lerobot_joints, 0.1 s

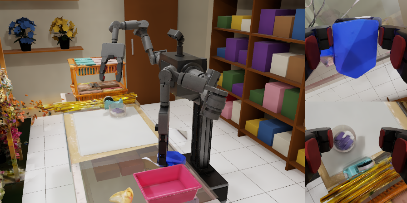R joints -96 -51 -80 93 -15 70 -55, 520 -274 266, 25 44 -86, 86 -50 0, 106. L joints -25 22 6 -108 -104 103 -15, 411 542 40, 1 0 -100, -49 -87 0, 106. Torso joints 572. Base. Head 0 50. Camera 909 1748 832, -32 -88 -34, -94 34 0
{"right_j1.pos": -95.6, "right_j2.pos": -50.9, "right_j3.pos": -79.7, "right_j4.pos": 93.3, "right_j5.pos": -14.7, "right_j6.pos": 69.7, "right_j7.pos": -55.1, "right_grip.pos": 100, "left_j1.pos": -24.9, "left_j2.pos": 22.0, "left_j3.pos": 6.2, "left_j4.pos": -108.3, "left_j5.pos": -103.8, "left_j6.pos": 103.0, "left_j7.pos": -14.6, "left_grip.pos": 100, "t1.pos": 572.3, "forward.pos": 0.0, "left.pos": 0.0, "turn_left.pos": 0.0, "pan.pos": 0.0, "tilt.pos": 49.9}

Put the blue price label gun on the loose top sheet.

{"right_j1.pos": -95.6, "right_j2.pos": -50.9, "right_j3.pos": -79.7, "right_j4.pos": 93.3, "right_j5.pos": -14.7, "right_j6.pos": 69.7, "right_j7.pos": -55.1, "right_grip.pos": 100, "left_j1.pos": -24.9, "left_j2.pos": 21.9, "left_j3.pos": 6.3, "left_j4.pos": -108.4, "left_j5.pos": -103.7, "left_j6.pos": 102.9, "left_j7.pos": -14.5, "left_grip.pos": 62, "t1.pos": 572.3, "forward.pos": 0.0, "left.pos": 0.0, "turn_left.pos": 0.0, "pan.pos": 0.0, "tilt.pos": 49.8}
